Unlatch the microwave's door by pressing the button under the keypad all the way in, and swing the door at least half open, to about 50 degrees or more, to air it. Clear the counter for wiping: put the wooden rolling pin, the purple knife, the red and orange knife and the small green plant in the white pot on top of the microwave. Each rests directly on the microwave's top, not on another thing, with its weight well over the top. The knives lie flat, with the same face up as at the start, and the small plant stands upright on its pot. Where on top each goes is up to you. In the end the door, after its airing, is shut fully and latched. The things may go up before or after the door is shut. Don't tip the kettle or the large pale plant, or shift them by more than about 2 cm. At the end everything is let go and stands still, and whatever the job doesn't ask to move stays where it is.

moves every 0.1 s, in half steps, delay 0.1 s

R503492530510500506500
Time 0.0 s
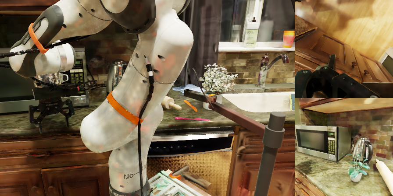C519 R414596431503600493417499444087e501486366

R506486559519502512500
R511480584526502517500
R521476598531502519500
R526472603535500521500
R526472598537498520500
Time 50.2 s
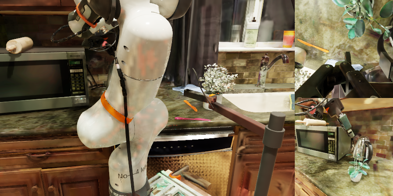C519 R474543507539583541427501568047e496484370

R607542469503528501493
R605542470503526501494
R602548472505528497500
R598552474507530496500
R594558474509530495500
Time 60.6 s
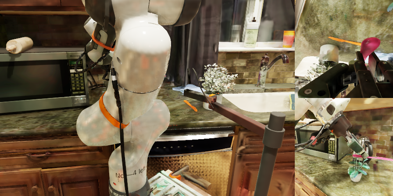C519 R495557498555572542440499580015e498487359

R378396516497450499490
R378400521496450498490
R379406525496452498490
R377412531496454498490
R376418536497454499490
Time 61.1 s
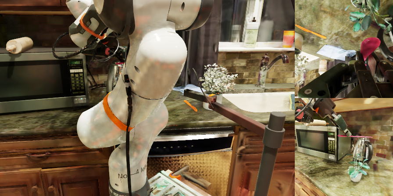C519 R469537500537572558416499555015e503489357

R384434543497460499490
R392448550497464499490
R399460553497468499490
R400468559497472499490
R400472563497472499490
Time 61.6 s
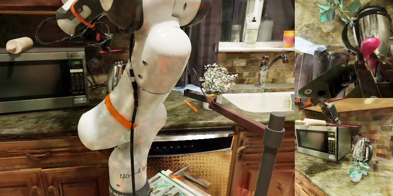C519 R452528503524573564407499536015e504488362

R401476565497474499490
R399480564497474499490
R399484564498476501490
R398486563498476501490
R397490561500476500490
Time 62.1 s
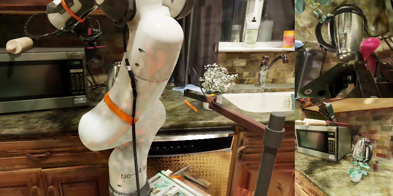C519 R434524510513574566402500520015e498484372

R397494561500478500490
R396498559500478500490
R395500557500478500490
R393502558500478500490
R395502557502478499490
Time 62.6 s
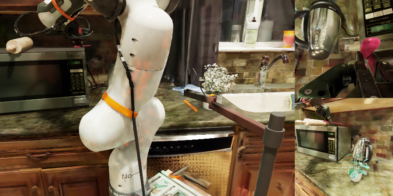C519 R418524516505574567400500508015e492482380

R392502557502478499490
R392502557502480499490
R391502555502480499490
R391502555503480501490
R389504556503478501490
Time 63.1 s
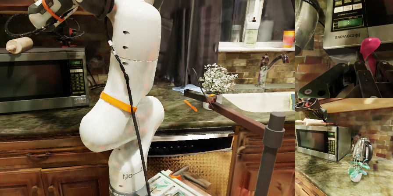C519 R401524521497573568400500496015e483482389

R391504555503478501490
R389506556502478499490
R388506554502480499490
R388506554503480501490
R388510559503480501490
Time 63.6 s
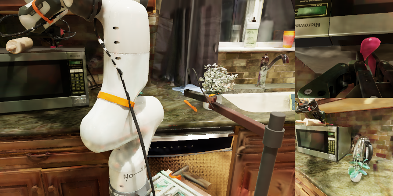C519 R383525527489573567401500484015e474483398

R391514564503480501490
R402516562503482501490
R426522560504488500490
R448528555504492500490
R466528542503494501490
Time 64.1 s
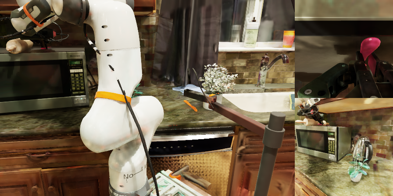C519 R369528533482573566403500474015e465487406

R479526532
R488516528
R493512525
R493512525502498499520
R492512523502498499520
